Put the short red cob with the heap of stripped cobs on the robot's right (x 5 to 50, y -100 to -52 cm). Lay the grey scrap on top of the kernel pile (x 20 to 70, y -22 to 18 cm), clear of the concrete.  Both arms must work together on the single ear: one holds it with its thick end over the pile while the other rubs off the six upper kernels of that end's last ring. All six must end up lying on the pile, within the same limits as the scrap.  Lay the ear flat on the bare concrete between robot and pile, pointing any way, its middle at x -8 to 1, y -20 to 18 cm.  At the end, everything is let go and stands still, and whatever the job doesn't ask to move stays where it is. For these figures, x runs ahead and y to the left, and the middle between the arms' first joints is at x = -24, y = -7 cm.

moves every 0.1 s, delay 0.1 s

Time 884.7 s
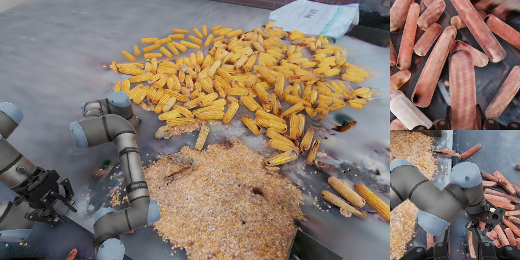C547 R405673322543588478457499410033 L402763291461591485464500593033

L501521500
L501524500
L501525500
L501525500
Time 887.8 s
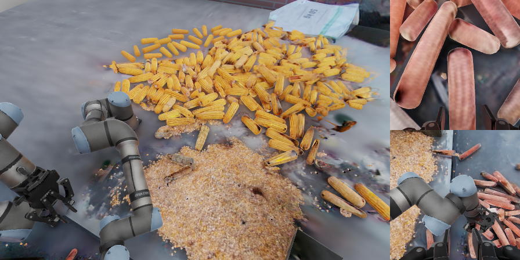C547 R405673322543588478457499410033 L402778291460591485464500593052

L500478500
L500477500
L500476500
L500475500
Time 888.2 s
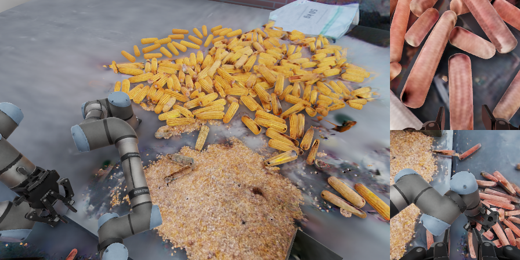C547 R405673322543588478457499410033 L402773291460591485464500593052

L500474500
L500477500
L500483500
L500488500
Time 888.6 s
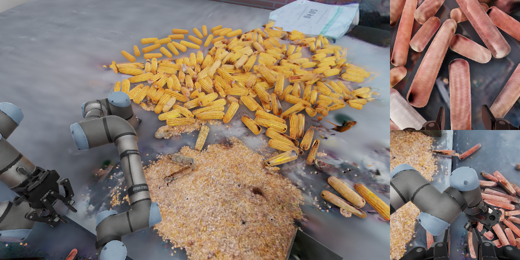C547 R405673322543588478457499410033 L402767291460591485464500593052

L500493500
L500496500
L500497500
hold
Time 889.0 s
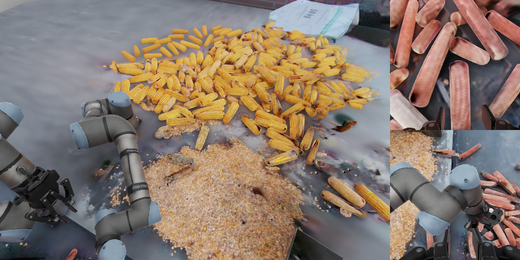C547 R405673322543588478457499410033 L402766291460591485464500593052

hold
hold
hold
hold
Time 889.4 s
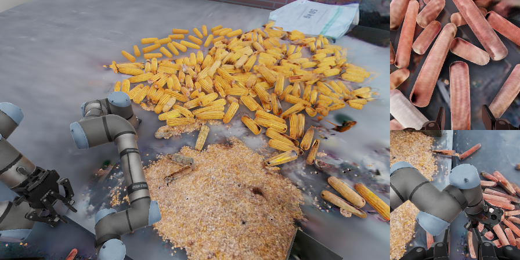C547 R405673322543588478457499410033 L402765291460591485464500593052

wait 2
L504500502
L516495506501497500500
L535487514502492500500
L557477525504486499500
L581467538506479499500
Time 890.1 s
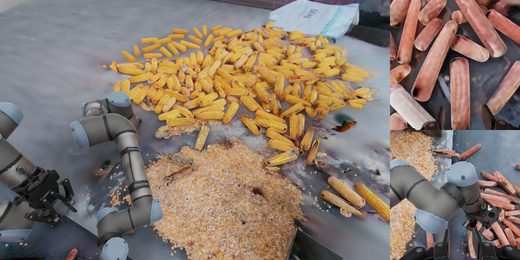C547 R405673322543588478457499410033 L406764293461591485462499592052

L602457554507473498500
L584465546506478499500
L595459561507473498500
L605455579508469499500
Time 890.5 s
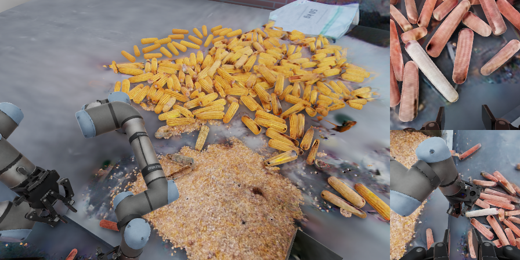C547 R405673322543588478457499410033 L427755303465592482445495584052

L585463567506474499500
L596458588507468499500
L570469568505476499500
L581464592507469499500
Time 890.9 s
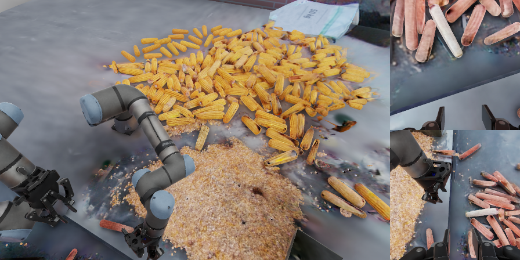C547 R405673322543588478457499410033 L450745320470593480427492568052

L589459618509462499500
L572467600508468499500
L575464626509461500500
L552475595506471500500
